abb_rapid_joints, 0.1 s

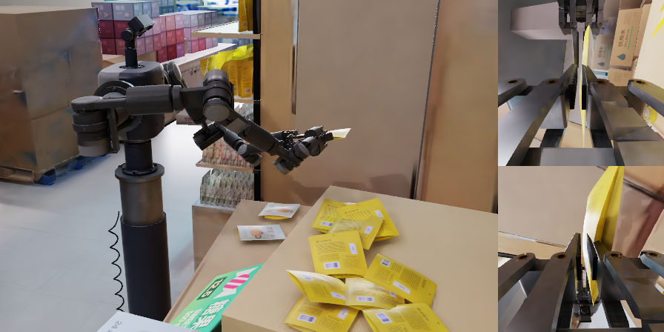R joints 3 97 -58 -47 -102 47 -62, 695 76 446, 25 96 -12, 28 -18 -94, 8. L joints -110 -67 152 -93 108 38 -46, 640 116 421, 81 -47 35, 29 -20 -94, 5. Camera 615 -1772 988, -10 93 -34, 99 11 0
T_ROB_R: MoveAbsJ [3.1,96.6,-57.9,-47.2,-101.9,47.0,-62.3], vmax, fine, tool0;
T_ROB_R: g_MoveTo 7.9;
T_ROB_L: MoveAbsJ [-110.3,-66.8,152.2,-92.7,108.5,37.7,-45.5], vmax, fine, tool0;
T_ROB_L: g_MoveTo 5.4;

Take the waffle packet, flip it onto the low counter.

T_ROB_R: MoveAbsJ [3.1,96.6,-57.9,-47.2,-102.0,47.0,-62.2], vmax, fine, tool0;
T_ROB_R: g_MoveTo 5.5;
T_ROB_L: g_MoveTo 4.3;
